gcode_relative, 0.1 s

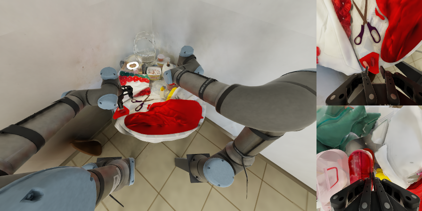R 626 -199 101, 7 0 -100, -100 -2 -7, 5. L 419 240 106, -4 11 -99, -94 -34 0, 44. Camera 78 -5 762, 46 -4 -89, -3 -100 3

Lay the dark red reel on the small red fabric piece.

T1 G91 G1 X0.0 Y0.0 Z0.0 A-0.1 B0.1 C-0.1 S1.8
T2 G91 G1 X0.0 Y0.0 Z0.0 A0.0 B0.0 C0.0 S45.2
